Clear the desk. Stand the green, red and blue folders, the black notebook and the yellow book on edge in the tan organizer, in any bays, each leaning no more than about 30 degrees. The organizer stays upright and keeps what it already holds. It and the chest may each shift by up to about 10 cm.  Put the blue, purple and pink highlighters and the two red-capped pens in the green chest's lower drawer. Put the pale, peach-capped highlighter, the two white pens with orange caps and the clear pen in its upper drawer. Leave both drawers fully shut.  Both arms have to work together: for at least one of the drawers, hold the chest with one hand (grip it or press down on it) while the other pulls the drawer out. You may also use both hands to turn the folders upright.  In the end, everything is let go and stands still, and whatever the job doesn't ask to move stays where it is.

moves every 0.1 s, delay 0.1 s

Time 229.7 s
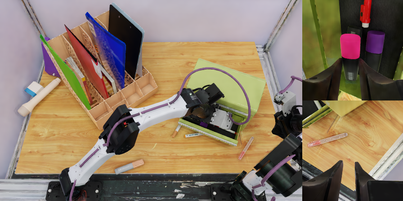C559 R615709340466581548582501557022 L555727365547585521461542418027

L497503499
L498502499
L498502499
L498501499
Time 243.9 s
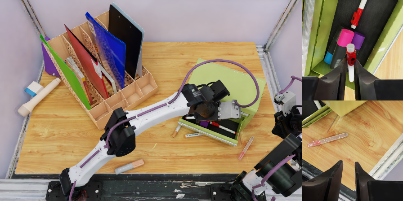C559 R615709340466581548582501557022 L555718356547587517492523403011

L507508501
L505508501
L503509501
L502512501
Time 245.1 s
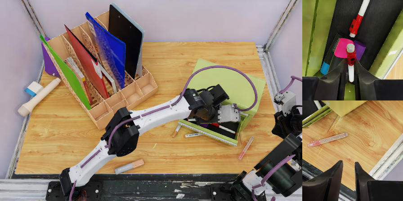C559 R615709340466581548582501557022 L558725357549585517491525403011

L498504501
L498504500
L498503500
hold
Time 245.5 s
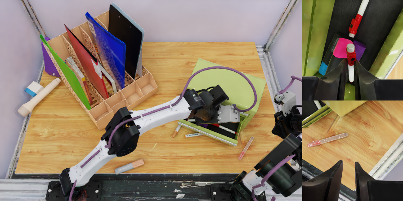C559 R615709340466581548582501557022 L557726357548586517491524403011

L501497501
L501497501
L500497501
L501497501
L501497500
L500497500
L500497500
L500497500
L500497500
L500497500
L500497500
L500497500
L500497500
L500497500
L500497500
L500498500
L500498500500500500514
L500498500500500500512
L500498500500500500511
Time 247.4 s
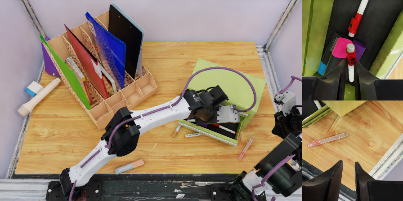C559 R615709340466581548582501557022 L557727357548586517491524403011

L500498500
L500498500
L500498500
L500498500
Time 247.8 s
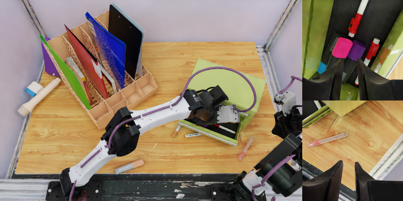C559 R615709340466581548582501557022 L557727357548586517491524403023

L500498500
L498483497
L496469493
L495465491
R490496497495496496479 L484464488503500501500
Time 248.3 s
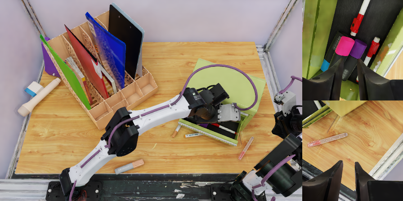C559 R615709340466581548582501557022 L557722357549585518491525404023

R480491494491492491479 L473466485506500502500
R479490494491492490487 L472471486506500502500
R479487490491494489500 L468474490511500500500
R483487488490496488500 L469481493515501498500
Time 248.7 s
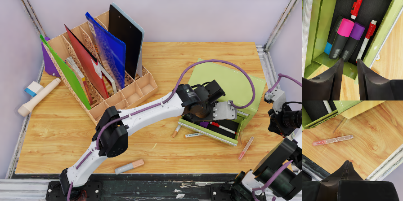C559 R609708341466585540576500565000 L550713355548585520492527404023

R483488488489495487500 L461493493517501500500
R480489489490495486500 L463490496519501499500
R481489489492496484500 L466485500521500497500
R481490489494497483500 L466484501521500496500
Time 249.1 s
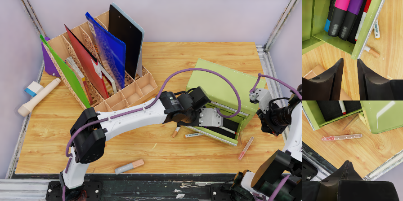C559 R601706339472591529569499572000 L536710351546584529489538408023

R480494489497498483500 L464486500521500497500
R479500489498499483500 L462487500521500497500
R479505489499500482500 L462488500521500498500
R480507493502500483500 L461489500521500499500
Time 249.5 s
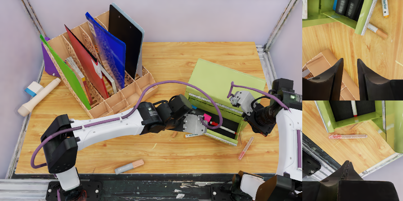C559 R591704336482595524561491579000 L522706349548577543490553416023

R481508496506501483500 L461489500521500499500
R483508499509503484500 L460490500521500499500
R482509501513503486500 L459491500521500499500
R481509504516504488500 L459491500521500500500
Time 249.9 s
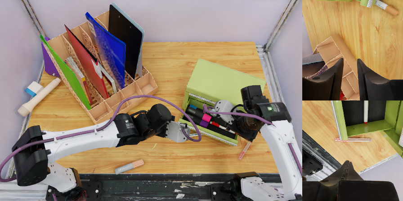C559 R581706333493596526550481584000 L508703348549568555489567427023

R480509506518505489500 L459491500521499500500
R480510509520505492500 L459491499520499500500
R479511511521505495500 L458492499520499501500
R480513512522506497500 L458493499520499501500
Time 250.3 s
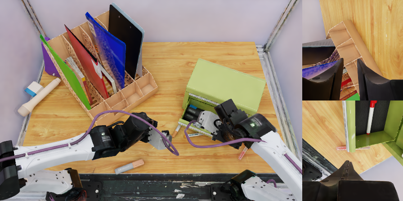C559 R572711331499593536542467585000 L494699347551556566490580440023

R479513514524505500500 L457494499520499502500
R478513515524505503500 L458496499518498502500
R481511516523506505500 L462497500516498503500
R483507517521506506500 L469499502513497503500
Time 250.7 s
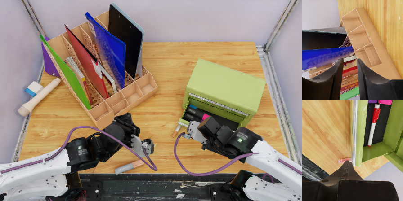C559 R566717330500588547537456582000 L483696344553544573490588454023

R484505517519506506500 L480504504509497504500
R485504516518505506500 L491508504505498504500
R486503514516504506500 L497510504502498504500
R488502513515504505500 L498511504501498503500
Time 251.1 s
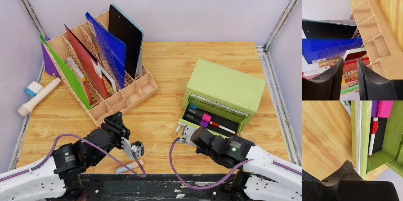C559 R560721331496581559538447576000 L475692344553534578491593465023

R490500512514504505500 L499512503500498503500
R492500512513504504500 L499513503500498503500
R493501511512504504500 L499511502499498502500
R493501510511504504500 L499506502
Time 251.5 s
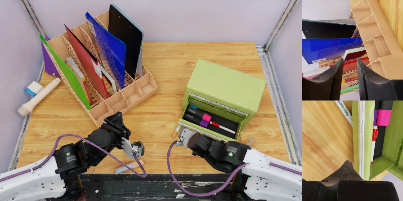C559 R557723332493577564539443572000 L475694345552535578489593465023

R494500510511503503500
R496498510509504503500
R498497510508504502500
R500496509507504502500
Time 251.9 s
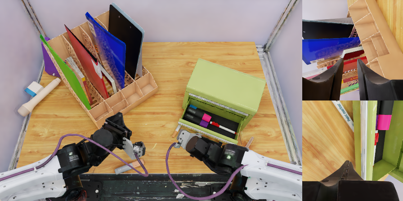C559 R555724333491574567539441571000 L475695345551536578488593465023

R501496508507504501500
R502496507507504501500
R502496507507504501500
R501497506506504501500
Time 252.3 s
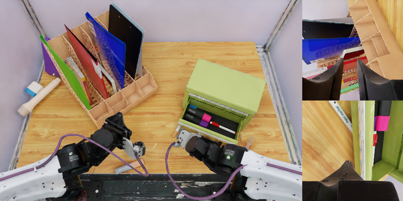C559 R555724333491572568540440569000 L475695345550536578488593465023

R501497505504503501500
R500497503
hold
hold
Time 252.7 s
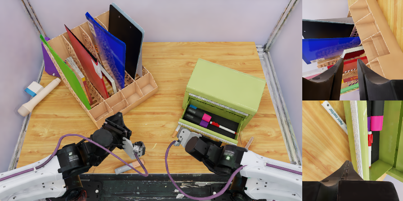C559 R555723335492569572543437565000 L475695345551536578489593465023

hold
hold
R504508509
R509515518
R514514530
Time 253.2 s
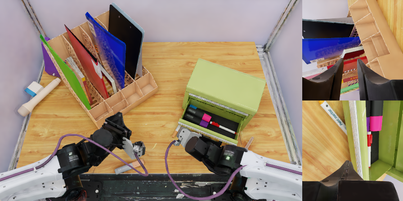C559 R556724336493569572544437564000 L475695345551536578489593465023

R513509537499496500500
R507501542500492502500
R504496546501491502500
R504494547502490501500
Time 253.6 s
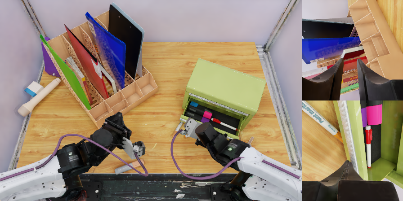C559 R563729343499571570547438563000 L475695345551536578489593465023

R502492546503490502500
R496487540505490503500
R492480540508490504500
R490476540509491505500
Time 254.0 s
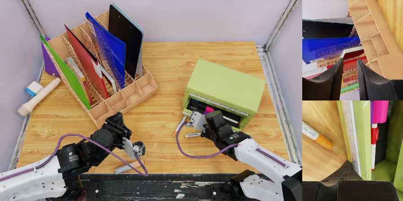C559 R570733352500576565545442568000 L475695345550536578489593464023

R491475540509493505500
R492475538510494505500
R490475535510494505500
R490475533510494505500
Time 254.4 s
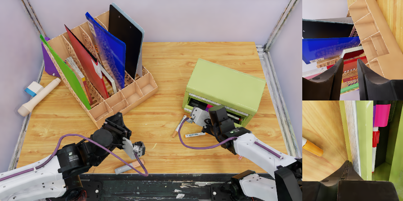C559 R571734357498576565543442569000 L475695345550536578489593464023

R491475532510495505500
R492474532510495505500
R492474532510496505500
R492474531510496504500
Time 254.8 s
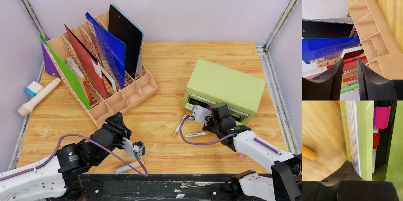C559 R572734360497576565543443570000 L475695345550536578489593464023

R491474529510496504500
R490474526510496504500
R490474525510496504500
R490475524510496504500
